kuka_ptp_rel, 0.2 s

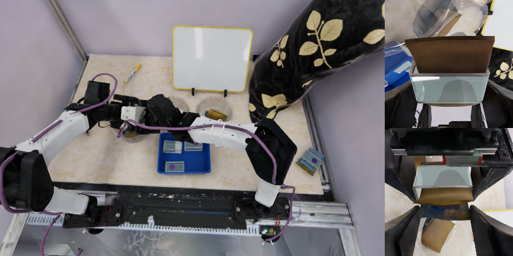R joints 55 102 71 2 2 -43, 323 100 174, 52 70 -48, 78 -17 60, 63. L joints -13 85 57 -25 23 -91, 342 125 152, 45 -50 -74, 79 -17 59, 74. Camera -123 -47 864, 49 -2 -87, -5 -100 0

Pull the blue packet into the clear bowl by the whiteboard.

R: PTP_REL {A1 -0.02, A2 -2.26, A3 -1.36, A4 -1.50, A5 -0.17, A6 -0.26}
R: GRIP(61.0)
L: PTP_REL {A1 0.00, A2 0.20, A3 0.05, A4 -0.16, A5 -0.06, A6 0.05}
L: GRIP(33.5)
